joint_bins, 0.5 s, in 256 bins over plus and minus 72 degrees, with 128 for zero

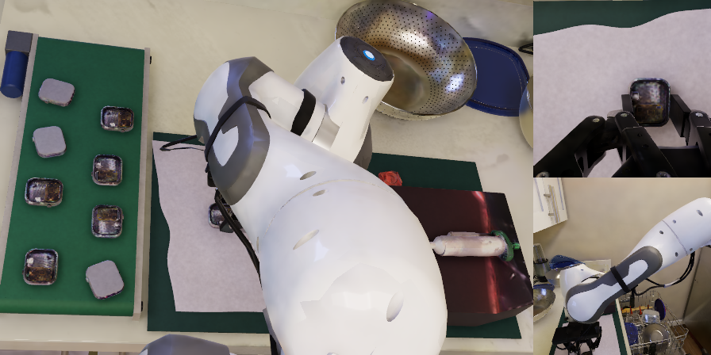R joints 48 25 17 -104 4 123 69, 571 -237 44, -2 24 -97, 99 -11 -4, 39. Camera 145 -9 859, 49 -30 -82, -16 -96 25

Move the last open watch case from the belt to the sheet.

127 130 128 125 128 133 127 0
